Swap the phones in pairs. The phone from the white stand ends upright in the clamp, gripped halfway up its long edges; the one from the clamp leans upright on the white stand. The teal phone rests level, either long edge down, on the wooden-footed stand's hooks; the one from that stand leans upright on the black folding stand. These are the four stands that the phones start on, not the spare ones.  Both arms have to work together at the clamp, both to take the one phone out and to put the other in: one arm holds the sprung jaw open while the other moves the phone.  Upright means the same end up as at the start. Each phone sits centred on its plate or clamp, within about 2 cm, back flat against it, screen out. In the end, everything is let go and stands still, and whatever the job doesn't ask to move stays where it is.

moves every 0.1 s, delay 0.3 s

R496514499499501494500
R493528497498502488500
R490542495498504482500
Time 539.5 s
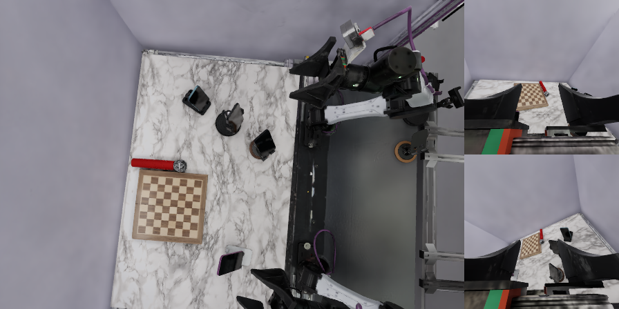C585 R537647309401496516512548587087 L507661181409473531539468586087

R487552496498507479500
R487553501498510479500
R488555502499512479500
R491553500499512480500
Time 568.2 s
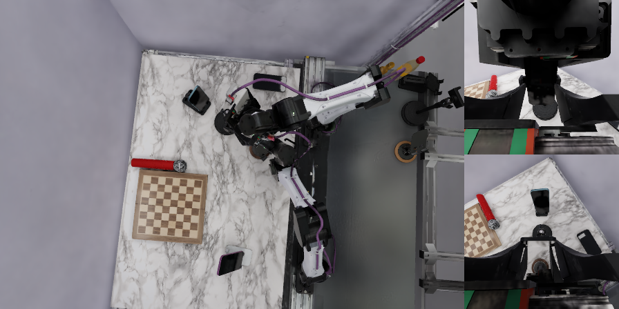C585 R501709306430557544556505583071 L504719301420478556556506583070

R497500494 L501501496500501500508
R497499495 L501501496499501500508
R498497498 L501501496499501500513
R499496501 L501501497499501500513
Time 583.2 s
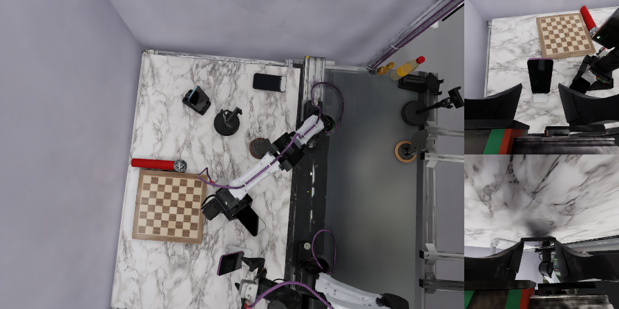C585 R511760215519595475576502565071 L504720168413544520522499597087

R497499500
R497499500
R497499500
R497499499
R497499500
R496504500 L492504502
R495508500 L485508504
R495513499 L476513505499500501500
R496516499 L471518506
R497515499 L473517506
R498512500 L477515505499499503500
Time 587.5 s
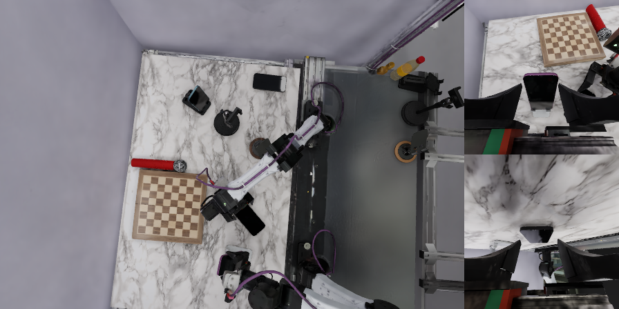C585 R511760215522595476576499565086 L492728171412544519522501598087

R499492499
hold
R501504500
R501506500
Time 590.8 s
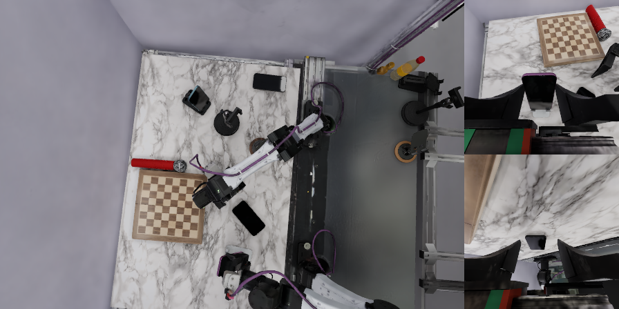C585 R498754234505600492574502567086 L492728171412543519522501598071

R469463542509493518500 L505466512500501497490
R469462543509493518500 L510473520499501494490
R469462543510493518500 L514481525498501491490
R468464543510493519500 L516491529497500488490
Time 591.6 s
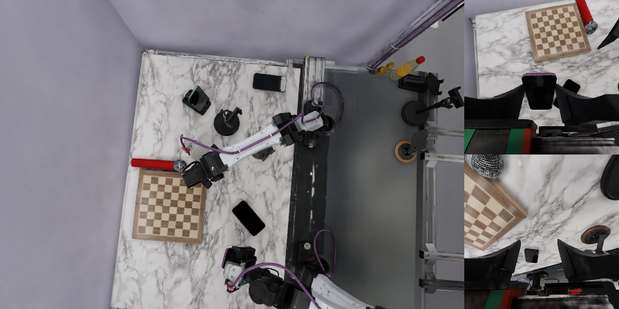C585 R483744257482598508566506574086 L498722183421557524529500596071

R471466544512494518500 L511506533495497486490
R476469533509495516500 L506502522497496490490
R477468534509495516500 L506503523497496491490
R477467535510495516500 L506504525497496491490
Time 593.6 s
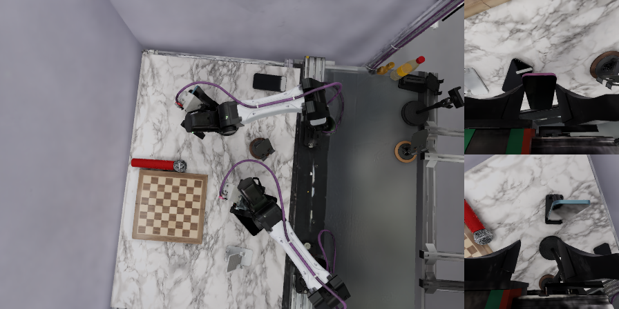C585 R473733310446574540554494584086 L516747233467594512533500594071

R501475521508501513500 L513510519497500490490
R501476521507502512500 L514510518497500491490
R498474518506502512500 L513507513497500492490
R495474513505502512500 L510506507497500494490
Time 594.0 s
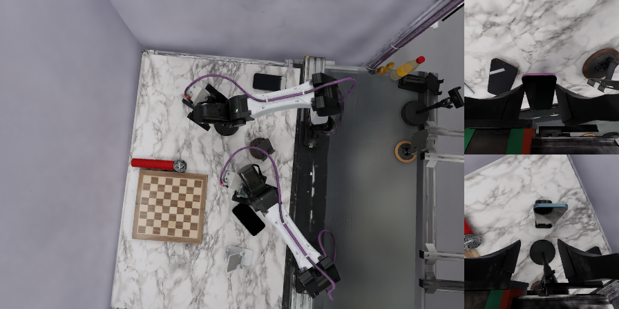C585 R476732316442569544554492584086 L520752240474596510534499594071

R493474509504501511500 L507505502498500495490
R492475507503501510500 L505505500498500496490
R492476507503501509500 L504506501498500497490
R493476506503502508500 L504508500498500497490
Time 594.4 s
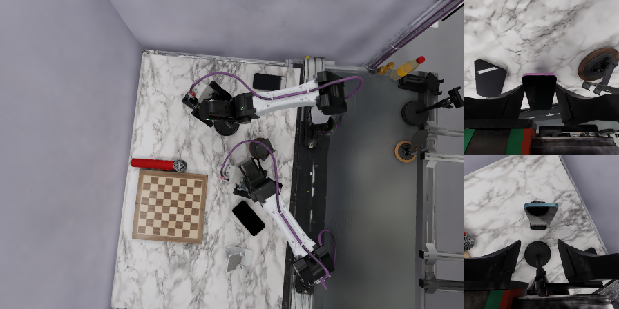C585 R478732319440566546554491583086 L523756244480598509534498594071

R494477506503502508500 L504510501498500498490
R495478506502502508500 L504510501498500498490
R495483504501501506500 L504508499498500498490
R497490503501501504500 L505507497497501497490
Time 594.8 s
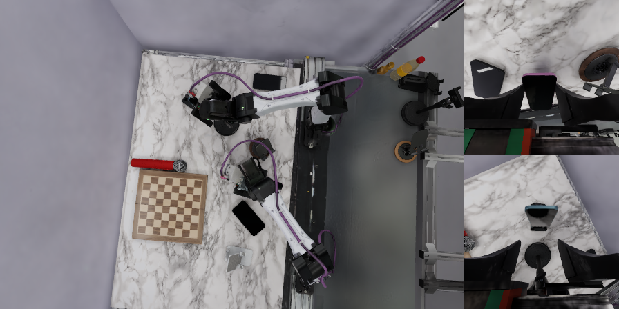C585 R477730320439564547555491583086 L523757244481598509534498594071

R498499501 L506506496497501497490
R499502499 L506506496497501497490
R500503499 L506506496497501497490
R500504498 L506506495497501497490
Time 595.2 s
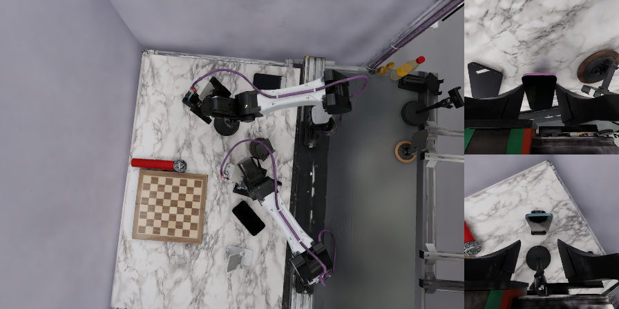C585 R476725321436559549556493582086 L522758245480597510534497594071

R500504498 L505505495497501497490
R500503498 L505503495497500498490
R500503498 L504501496497500498490
R500503499 L503500497
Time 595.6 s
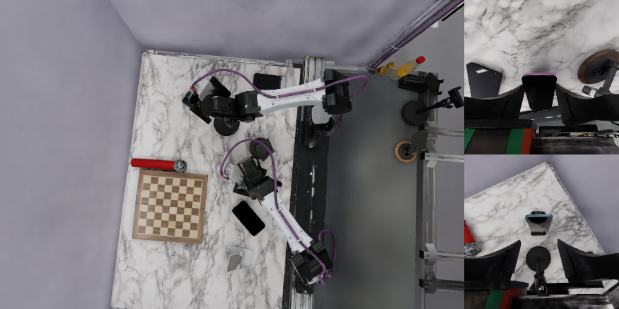C585 R476725322435558549557493582086 L522759245481598509534498594071

R500503499 L502499498
R500503500 L499498500
R500503499 L498496502
R500503500 L498496503
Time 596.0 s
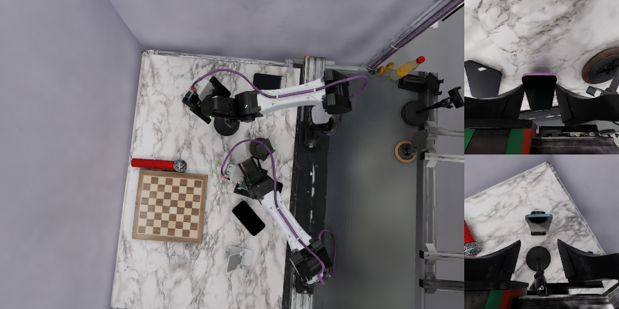C585 R476725322435558549557493582086 L524760244483598507534500594071

R500503499 L498496503
R500503500 L497496504
R500502500 L497497504
L498497503
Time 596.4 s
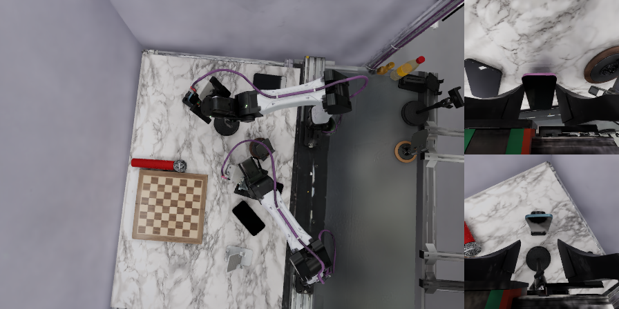C585 R476725322436559549557493582086 L524760243484599506534500594071

L499499502
hold
hold
R496505503 L499505501
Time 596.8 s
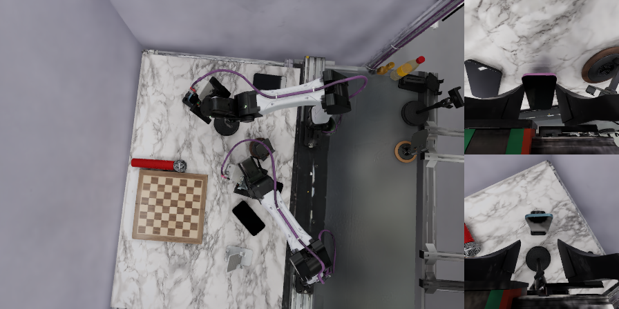C585 R476725321436559549557493582086 L524760244483598506534500594071

R492511506 L499510502501500501490
R486517510 L499514502
R481520514 L499519501
R478518515499499503500 L501521499
R477514514499498504500 L503521496
R476507512500498505500 L503516495
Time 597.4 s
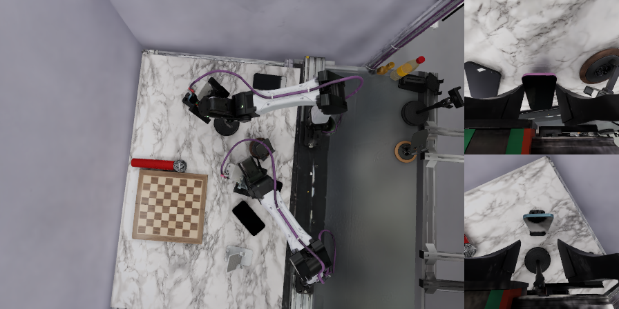C585 R474730323438560550557491582086 L523760245482598508534498594071

R476500510500498505500 L503512496
R478495508500498505500 L503510496
R480491506500498505500 L503510495
R486491504499498505500 L503510495498501499517
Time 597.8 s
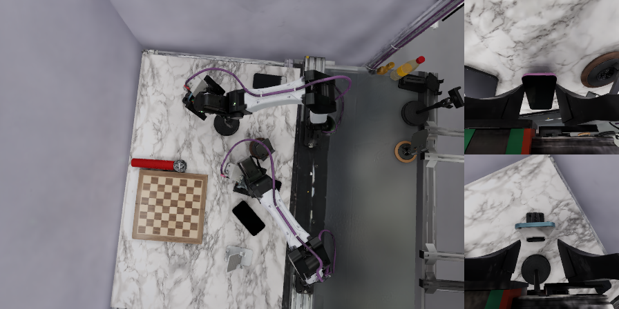C585 R470738328439562550557490581086 L523763246482598509534498594071

R490493502499498504500 L503509495498501499517
R493494501499498504500 L502506497499501500517
R493494501500499503500 L501504498
R493494501500499503500 L501503498
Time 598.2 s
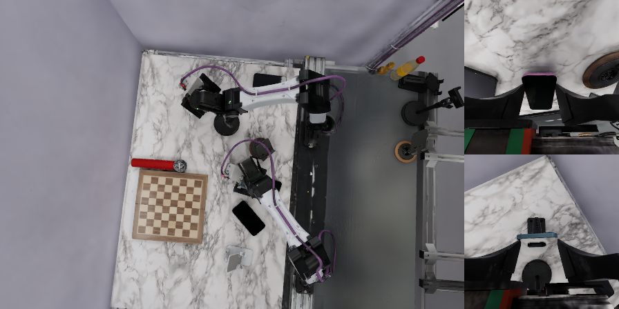C585 R466737330438561550557491582086 L523764245482598508534498594085

R494495501500499503500
R494495501500499503500
R496496501
R497497501
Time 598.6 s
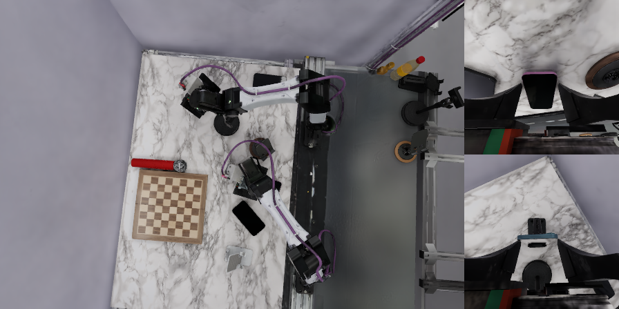C585 R466737330437560549557492582086 L524765245482598508534499594086

R499498500 L500496499
L499493499
L500486499
L500481499
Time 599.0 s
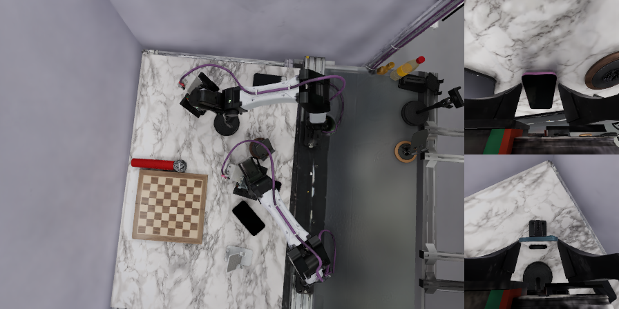C585 R465736330436559549556493582086 L524765245482598508534498594086

L499477500
L498477502
L497475504
L497475503
L497473504
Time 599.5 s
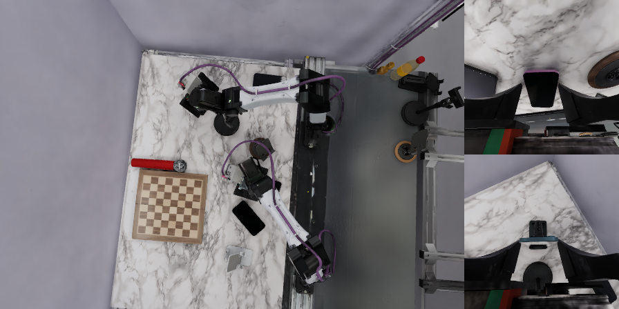C585 R465736330436559549556493583086 L524764244484598506534500594086

L496471505503500502500
L496470505503500502500
L497471504503500502500
L497473504503500502500
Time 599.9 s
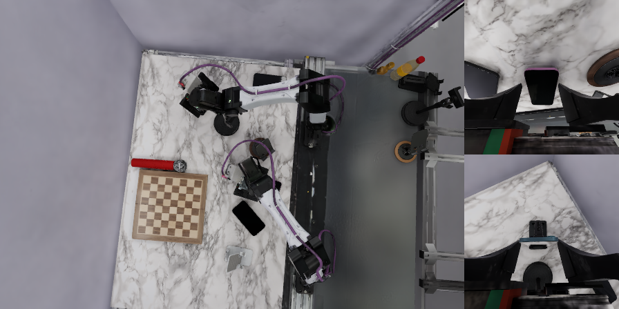C585 R465736330436559549556493583086 L525763243484599505534501594086

L497475503503500502500
L497476504504500502500
L496477505504500503500
L496477505504500503500
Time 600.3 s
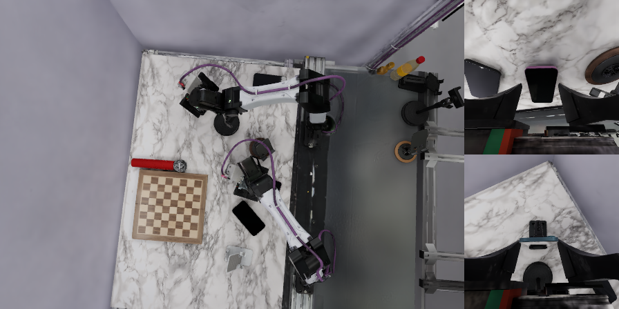C585 R465736330436559549556493583086 L525761243485599504534502594086

L496477505504500503500
L496479505504500503500
L497485504503500502500
L499495501
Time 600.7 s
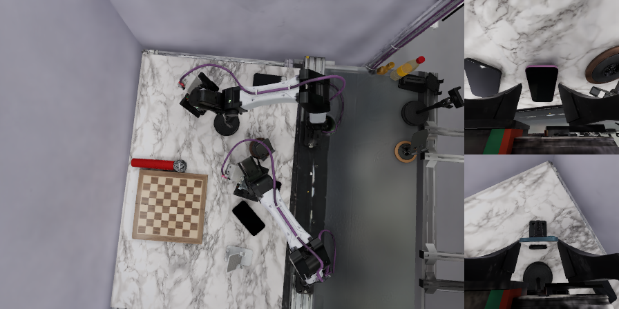C585 R465736330436559549556493583086 L525760243485599504534501594086

L500502499
L500505498
L500505499
L500505499
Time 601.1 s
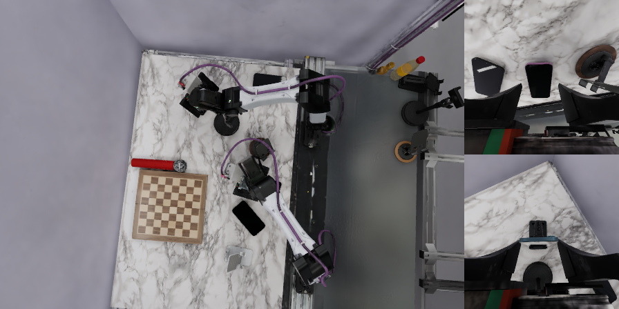C585 R465736330436559549556493583086 L524754245482598509534498594086

L500505499
L500504499
L500504499
L500504499
L500504499
L500504499
R500500500500500500460 L496500490499505499500
R500500500500500500460 L491496480499510498500
R500500500500500500460 L486494467498515498500
R500500499499500500460 L484492458499519497500
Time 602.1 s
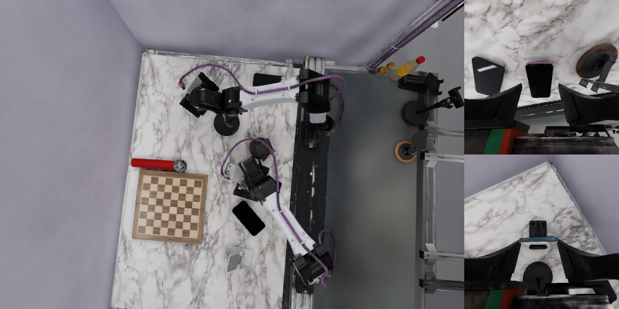C585 R465736330436559549556493583081 L524754245482598508534498594086

R500500499499500500460 L486488466501515498500
R500495499500500500460 L487486468503518500500
R500490499 L488490468504520500500
R500489499 L493494472503518500500
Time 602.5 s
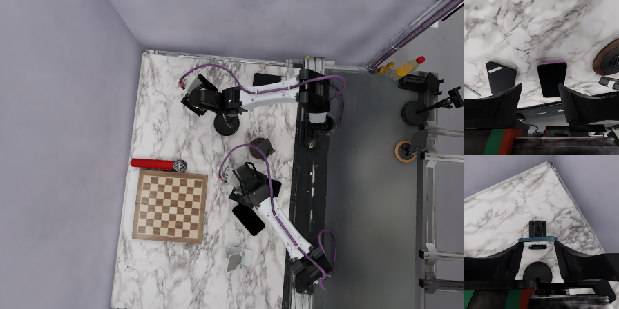C585 R465736330436559549556493582071 L519755234486599505547502588086

R506479496 L491497470504519500500
R511469493499500501490 L487499468505520502500
R511468494 L490500474505517502500
R520468502495501498490 L490499475505516503500
